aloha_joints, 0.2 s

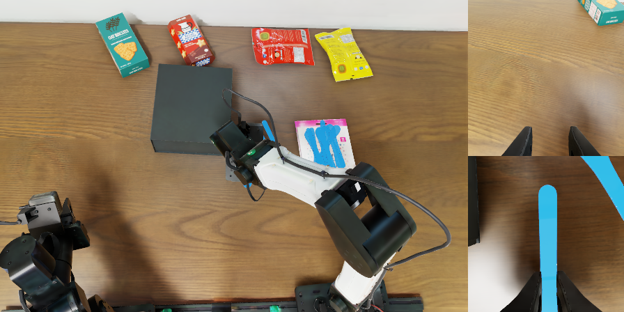R joints 35 108 59 -28 15 40, 325 -84 19, 33 -10 -94, -13 -99 6, 11. L joints 26 24 12 -17 18 8, 234 311 141, 88 10 -46, 12 -99 1, 25. Camera 31 45 924, 33 -10 -94, -11 -99 7
[0.456, 0.418, 0.203, -0.295, 0.320, 0.144, 0.28, 0.614, 1.883, 1.026, -0.486, 0.270, 0.704, 0.12]

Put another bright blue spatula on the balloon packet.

[0.456, 0.418, 0.203, -0.295, 0.320, 0.144, 0.28, 0.611, 1.781, 1.135, -0.648, 0.259, 0.705, 0.00]
